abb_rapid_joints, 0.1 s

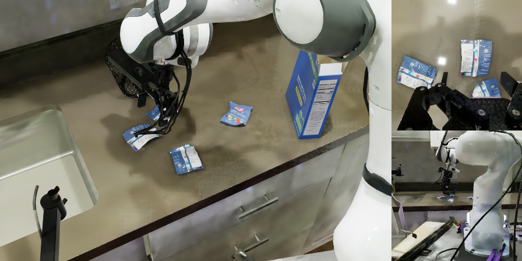R joints 21 24 10 -113 15 134 80, 498 341 71, -16 20 -97, 86 50 -4, 88. Camera -243 352 824, 66 -11 -74, -16 -99 0
MoveAbsJ [20.6,23.8,9.8,-113.2,15.0,134.1,80.0], vmax, fine, tool0;
g_MoveTo 88.1;

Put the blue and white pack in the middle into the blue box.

MoveAbsJ [19.6,25.6,11.0,-111.8,17.7,135.9,77.8], vmax, fine, tool0;
g_MoveTo 88.3;
